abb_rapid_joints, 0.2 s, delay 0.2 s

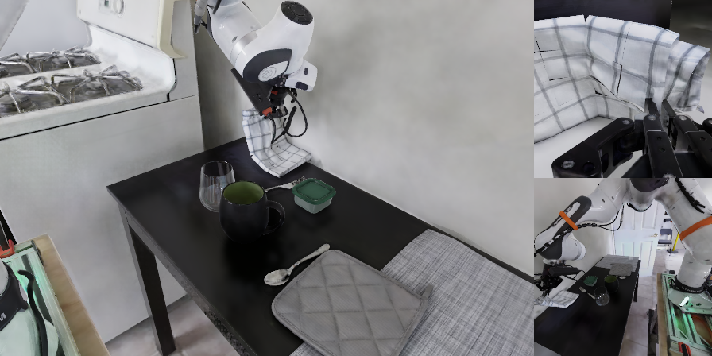R joints -15 42 35 -102 14 158 3, 703 265 140, 23 52 -82, 4 84 54, 9. Camera 103 -429 507, 56 64 -54, 76 -65 2
MoveAbsJ [-14.5,41.6,34.8,-101.8,14.2,157.5,2.5], vmax, fine, tool0;
g_MoveTo 9.1;

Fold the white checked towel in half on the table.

MoveAbsJ [-39.5,53.2,53.9,-107.6,26.3,157.3,-21.3], vmax, fine, tool0;
g_MoveTo 0.3;
